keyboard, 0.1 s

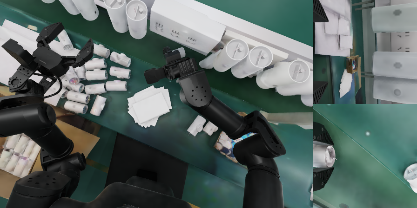R 51 721 275, -10 88 46, -32 -47 83, 44. L -255 501 287, 45 25 86, 88 2 -47, 108. Camera 764, 0 100 8, 100 0 0

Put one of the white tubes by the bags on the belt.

R> a1 f2 w2 x44
